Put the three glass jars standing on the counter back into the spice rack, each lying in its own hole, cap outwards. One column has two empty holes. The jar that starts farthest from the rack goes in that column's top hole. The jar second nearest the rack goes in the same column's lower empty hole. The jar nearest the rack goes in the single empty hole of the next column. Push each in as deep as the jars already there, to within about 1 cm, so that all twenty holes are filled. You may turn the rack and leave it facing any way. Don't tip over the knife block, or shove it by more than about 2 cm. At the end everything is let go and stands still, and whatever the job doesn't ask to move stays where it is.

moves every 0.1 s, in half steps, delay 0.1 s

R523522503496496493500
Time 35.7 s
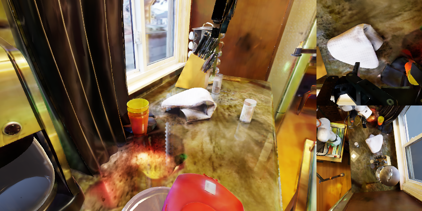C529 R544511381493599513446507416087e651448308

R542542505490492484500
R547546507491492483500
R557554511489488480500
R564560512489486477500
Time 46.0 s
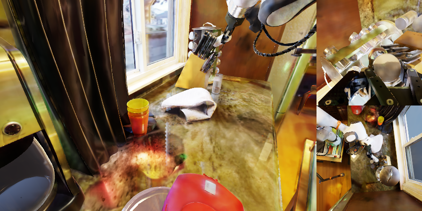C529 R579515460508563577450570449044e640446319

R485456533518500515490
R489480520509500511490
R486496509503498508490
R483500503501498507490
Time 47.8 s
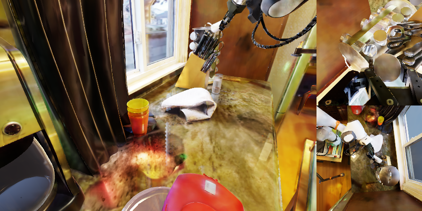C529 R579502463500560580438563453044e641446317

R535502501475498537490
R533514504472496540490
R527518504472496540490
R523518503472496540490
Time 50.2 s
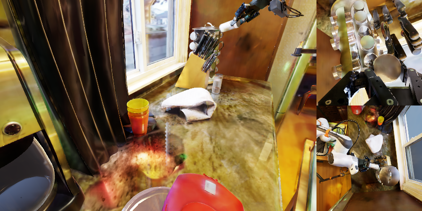C529 R593504471449571549420480444044e663450329

hold
hold
hold
hold
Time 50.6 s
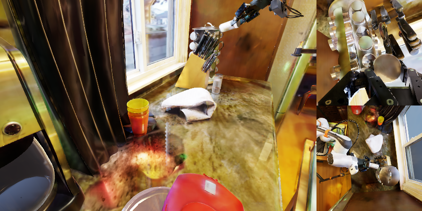C529 R593504471448570548420479443044e663450329

hold
R499518501494504494490
R499536501490506490490
R501544513484506485490
R507544527482506482490
R504534541482508482490
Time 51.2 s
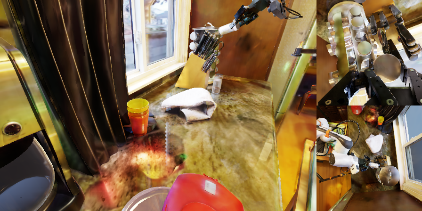C529 R592509470450575543420480443044e661450330

R499520552484508485490
R486516557490508487490
R479516558493508490490
R476518555497506492490
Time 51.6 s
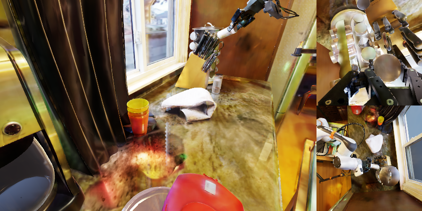C529 R590512475453579539419478446044e652448335

R480518551500504492490
R485518547500504492490
R489516542500504492490
R495510537500504492490
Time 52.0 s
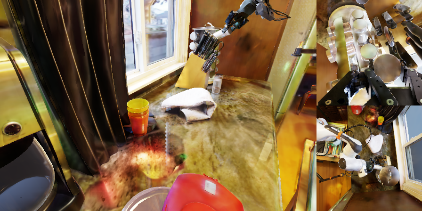C529 R586514480453580538418478446044e643448339

R497506531501504493490
R502500524504504496490
R504496518507502499490
R507500516513502504490
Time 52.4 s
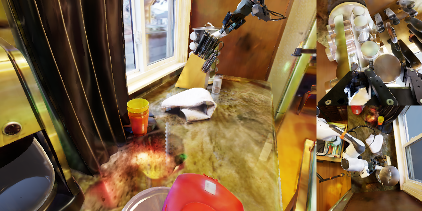C529 R585514482454580539418479446044e638448341

R509504514517504508490
R507512510520504511490
R504512507523504514490
R501514501523502517490
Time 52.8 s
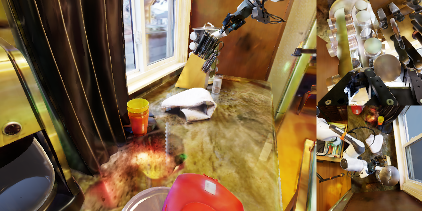C529 R585515484452575545419480445044e639448341

R501514501523502517490
R501514501521502515490
R500516503518502513490
R501512501513500510490
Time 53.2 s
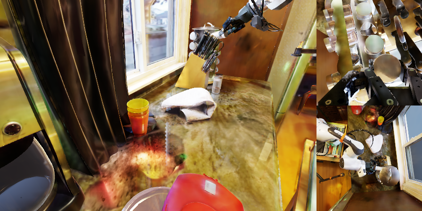C529 R585517485446566553420479444044e641448341

R500512503510500507490
R500512508510502504490
R500512511508502503490
R499512513507502501490
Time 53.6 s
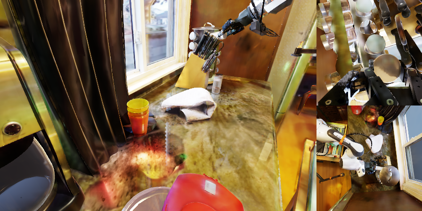C529 R584518486443561555422478442044e642449342

R503510511
R507508510503504497490
R509506508503504494490
R510506507501504493490
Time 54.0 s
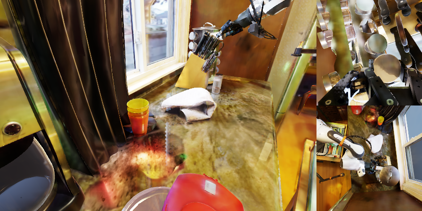C529 R583519486441559555422477441044e642449343

R510506507501504493490
R510506507501504493490
R510506507501504493490
R510506504501504496490
R510506504
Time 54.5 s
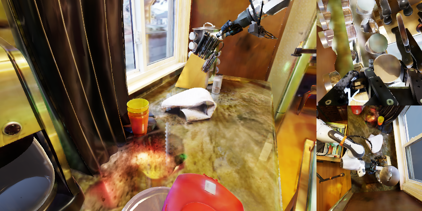C529 R583519487442560556422479442044e641449343

R507506501
R504504499
R500504497
R496504496
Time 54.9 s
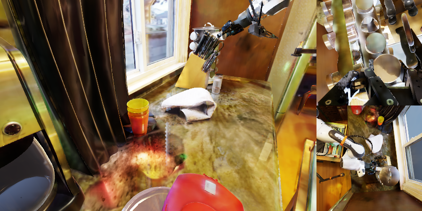C529 R585519487444560557420480443044e640449343

R496504496
R496504496
R496504496
R496504496
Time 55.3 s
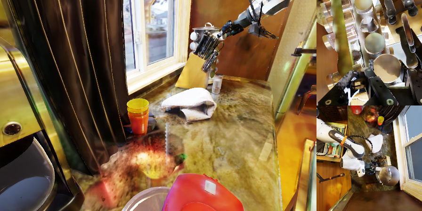C529 R584519487444560557420480443044e640449343

R496502496
R497502497
R497502497
R499502496
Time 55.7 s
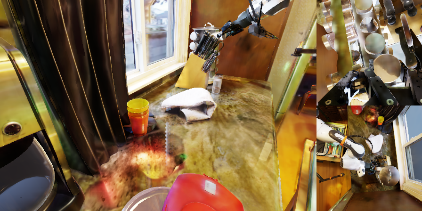C529 R584519487444560557420480443044e640449343

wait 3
R500504506503496497490
R500504514504492496490
R499504521507488493490
R499498530510488490490
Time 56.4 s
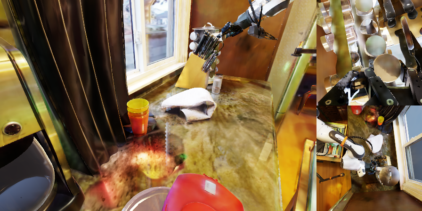C529 R584521488442560556422481440044e640449344

R496492533510486490490
R497490534510486490490
R499490535511486491490
R500492534511488494490
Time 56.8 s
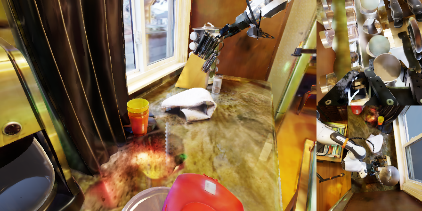C529 R582522490442561554426488434044e643451348

R503492528508492497490
R504492527508492494490
R506492528510490493490
R509492528511488491490
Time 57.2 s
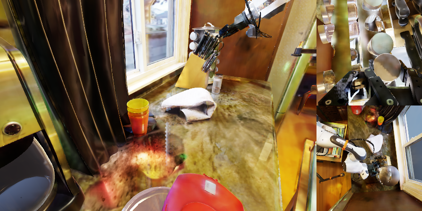C529 R581522492440561552430491430044e647452351

R509492528513488490490
R511494525511488491490
R513494524511490491490
R513494521508492494490
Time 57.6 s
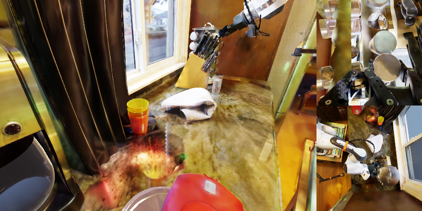C529 R581522494439561551434497425044e649453354

R513494518506496497490
R511494517
R511494514
R511494514
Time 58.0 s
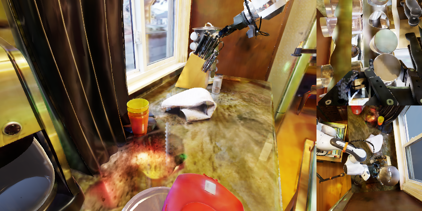C529 R581522495439560551435498424044e650454355

R511494514
R510494513
R509494508
R506494506
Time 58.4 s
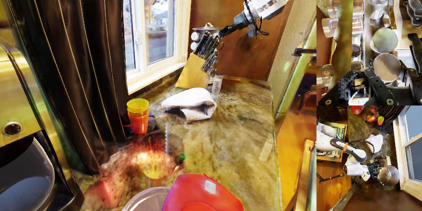C529 R583522496439561551435500424044e650454355

R500494503
R499494501
R497494500
R497494500
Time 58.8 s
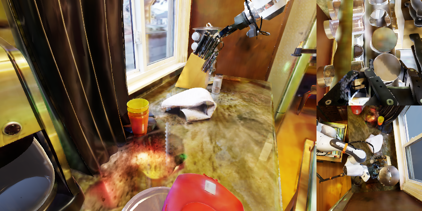C529 R583522496439561551435500424044e651454355

R497494500
R497494500
R497494500
R499494501
R499494501
R499494501
R499494501500500500522
R499494501500500500522
R500494503500500500522
R500496500500500500516
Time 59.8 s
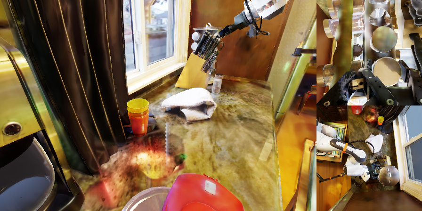C529 R583521497439560552435500424059e651454356

R501500499500500500507
hold
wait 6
R515498484
R531494472
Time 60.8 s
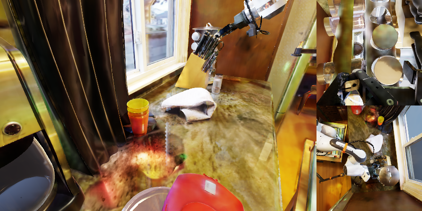C529 R583520496439560552435500424066e651454354

R545492460
R555492453
R561496445501500493500
R562500440501498490500
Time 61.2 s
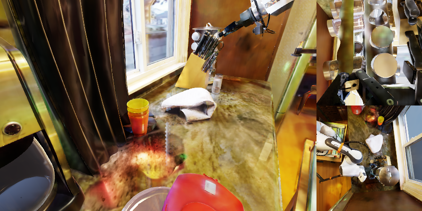C529 R589516491437558551435498424066e652452348

R553516435503490477500
R545530432505482469500
R529538433508474460500
R517538435510470459500
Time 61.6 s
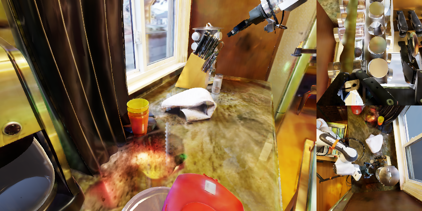C529 R597518482443566549441508420066e652449339

R507534436511468460500
R503532438511468463500
R503530441511468463500
R504528442510468465500
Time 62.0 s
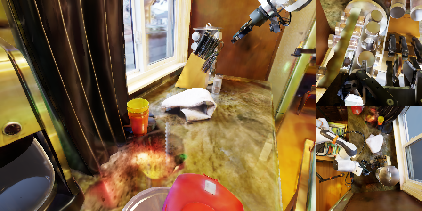C529 R597524474452575544458524413066e653448335

R504528445510466465500
R503528446510466465500
R500528449513464465500
R498528451513464465500
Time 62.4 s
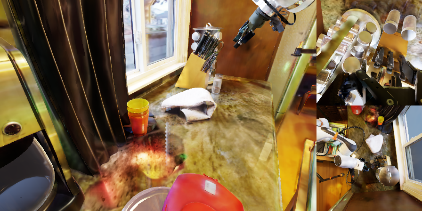C529 R598528468461583541478535409066e653448331

R498528453513462465500
R500526455513460465500
R500526458513460465500
R498526459514460466500
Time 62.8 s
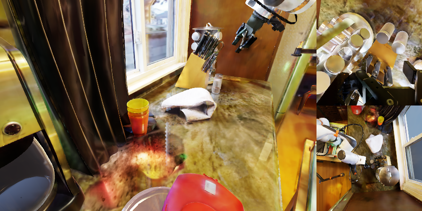C529 R597533462471587540502542409066e653447329

R498526462514458466500
R497526463514458466500
R497526466514458466500
R494526469515458467500
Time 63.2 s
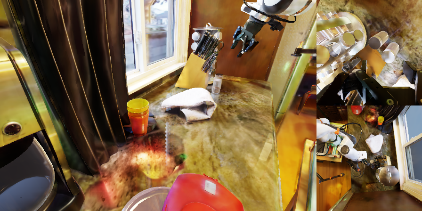C529 R596537458481589541527544415066e652447328

R491526472515456467500
R490526476515456470500
R489526480515456470500
R489526483515456470500
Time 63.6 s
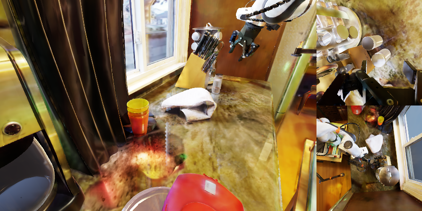C529 R595541454489590543551542425066e650447327

R486528486515456470500
R486530489514456469500
R483532492514454469500
R482534496514454469500
